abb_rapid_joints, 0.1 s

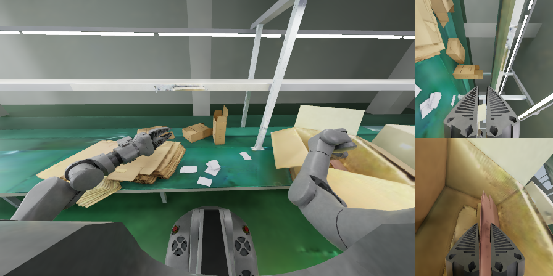R joints -51 -2 38 -86 -87 -51 49, 320 -706 137, 44 -61 -66, -30 -79 53, 33. L joints 109 37 -23 -120 -141 30 15, 304 224 326, 85 -53 0, 0 0 100, 23. Base. Head 0 30. Camera -236 26 609, 86 0 -51, 0 -100 0
T_ROB_R: MoveAbsJ [-50.8,-1.7,37.6,-85.6,-86.8,-50.8,49.1], vmax, fine, tool0;
T_ROB_R: g_MoveTo 33.3;
T_ROB_L: MoveAbsJ [108.8,37.2,-23.1,-120.0,-140.7,29.6,14.7], vmax, fine, tool0;
T_ROB_L: g_MoveTo 23.0;
Set_base [0.0,0.0,0.0];
Set_head [0.0,30.4];

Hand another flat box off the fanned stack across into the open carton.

T_ROB_R: MoveAbsJ [-49.2,-1.3,38.7,-82.8,-86.2,-51.8,48.7], vmax, fine, tool0;
T_ROB_R: g_MoveTo 39.7;
T_ROB_L: g_MoveTo 24.5;
Set_head [0.0,30.2];
